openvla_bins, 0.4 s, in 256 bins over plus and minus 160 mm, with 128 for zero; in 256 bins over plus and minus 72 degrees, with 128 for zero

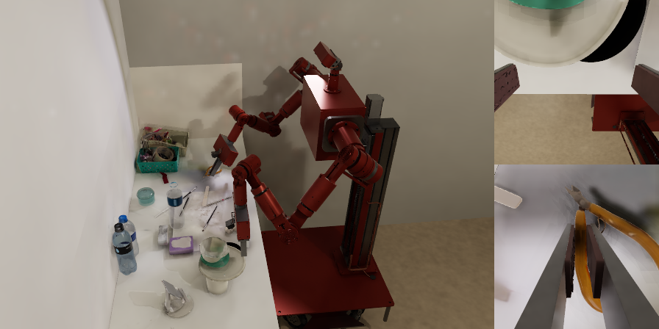R -164 39 2124, -48 81 33, -35 -53 78, 9. L -17 278 1587, 3 82 57, -11 -56 82, 94. Camera 1260, 0 -83 -56

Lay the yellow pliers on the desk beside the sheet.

128 132 131 128 128 128 66 128 128 128 128 128 128 255
